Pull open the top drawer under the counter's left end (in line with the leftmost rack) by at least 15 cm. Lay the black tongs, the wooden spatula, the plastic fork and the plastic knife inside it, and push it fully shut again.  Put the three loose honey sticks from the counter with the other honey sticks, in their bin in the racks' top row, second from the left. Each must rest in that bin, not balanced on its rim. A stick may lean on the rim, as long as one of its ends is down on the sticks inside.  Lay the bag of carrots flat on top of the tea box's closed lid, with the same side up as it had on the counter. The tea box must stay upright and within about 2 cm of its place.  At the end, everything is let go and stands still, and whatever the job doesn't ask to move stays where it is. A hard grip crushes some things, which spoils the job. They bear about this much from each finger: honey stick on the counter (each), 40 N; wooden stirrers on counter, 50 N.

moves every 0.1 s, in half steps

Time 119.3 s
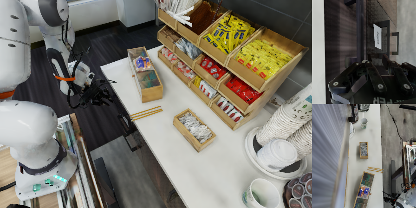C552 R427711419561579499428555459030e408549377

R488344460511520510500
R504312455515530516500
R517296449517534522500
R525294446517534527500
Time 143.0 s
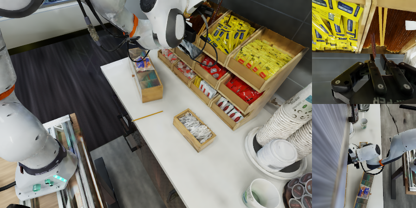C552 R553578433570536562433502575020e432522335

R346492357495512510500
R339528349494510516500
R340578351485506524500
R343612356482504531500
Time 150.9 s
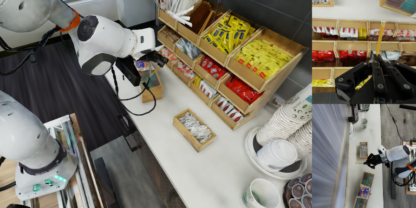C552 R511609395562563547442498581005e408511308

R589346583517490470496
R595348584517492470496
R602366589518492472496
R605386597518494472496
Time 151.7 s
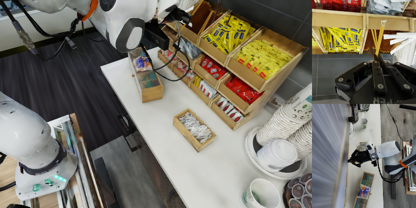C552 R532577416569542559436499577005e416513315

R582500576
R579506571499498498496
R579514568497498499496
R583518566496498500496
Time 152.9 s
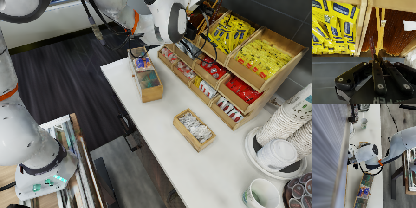C552 R555583438567542561433500574005e436523335

R525562520
R520558516
R518542512
R516530511
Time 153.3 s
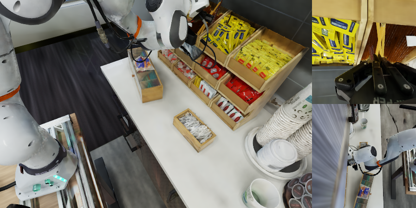C552 R556589438567543561433500574005e438526338

R515520512
R515514509
R515514509
R515514509
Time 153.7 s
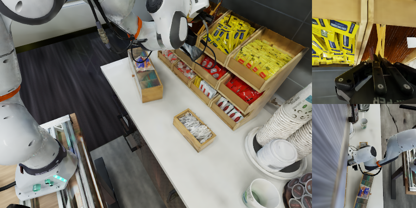C552 R557589439567543561433500574005e439526339

R513514509
R510512508
R506508506
R502502503
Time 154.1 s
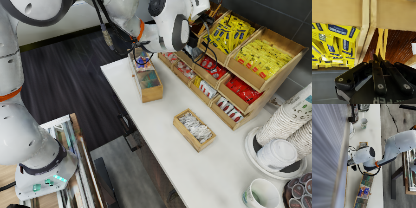C552 R558591440567543561433500574005e440528340

hold
R499496498
R498496497
R498498497
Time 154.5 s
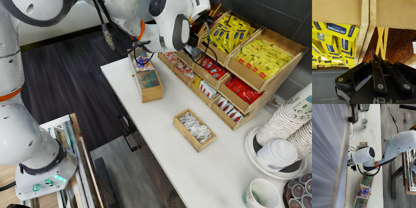C552 R559591440567542561433500574005e441528341

R498500497
R498500497
R498500497
R498500497
R498500497
R498500497
R498500497
R498500497
R498500497
R498500497
R498500497
R498500497498500501514
R498500497498500501510
R498502497498500501509
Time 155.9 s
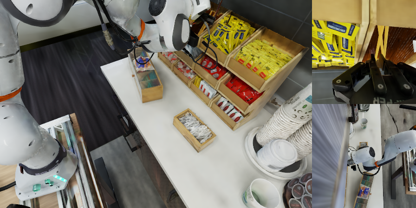C552 R559590440567542561433500574016e440528340

R496504498
R496504498
R494504499
R496502500
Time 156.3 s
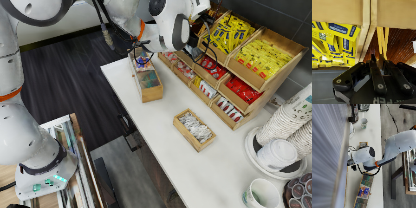C552 R558591440567543561433500574015e440528340

hold
hold
hold
R484488486500500500507
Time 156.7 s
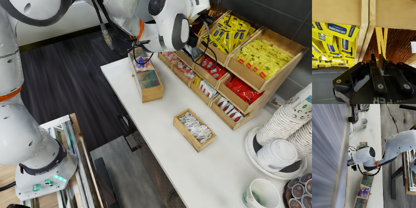C552 R558591440567543561433500574016e440527340

R470476472500500500507
R446460449500500500505
R425446432
R419444426
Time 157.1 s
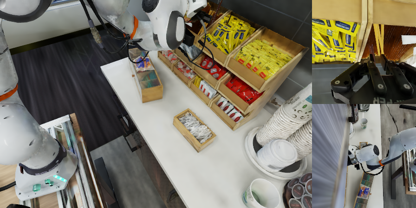C552 R552586434567543561433499574022e435523335

R417448427
R432460439
R449472450
R469486467
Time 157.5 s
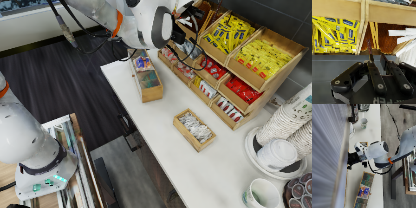C552 R543579427566543562432499573022e426517326

R487494480
R498500489
R504500495
R508498497
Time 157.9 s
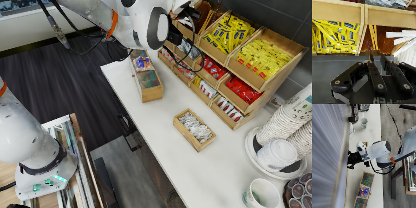C552 R540579425566544561432499573022e424515323

R509496499
R509494499
R507496500
R506498501
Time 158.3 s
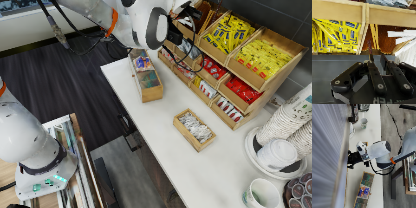C552 R541579424567543561433500574022e424515324

R504498502
R502498503
hold
hold
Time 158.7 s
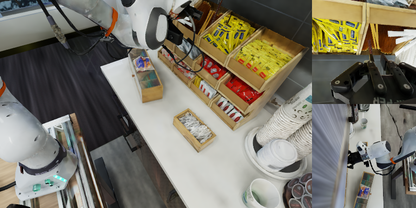C552 R541579424567543561433500574022e424515324

hold
hold
hold
hold
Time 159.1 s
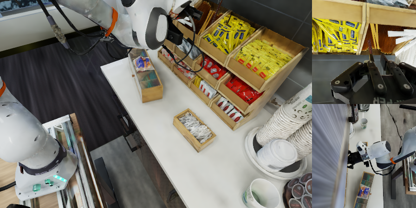C552 R541579424567543561433500574022e424515324

hold
hold
hold
hold
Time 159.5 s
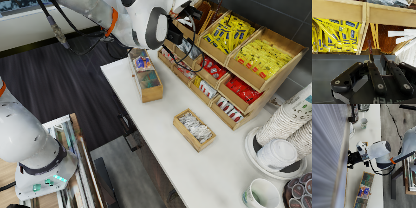C552 R541579424567543561433500574022e424515324

hold
hold
hold
hold
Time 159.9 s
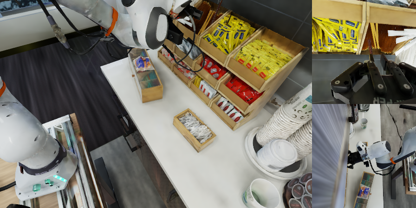C552 R541578424567543561433500574022e424515324

done
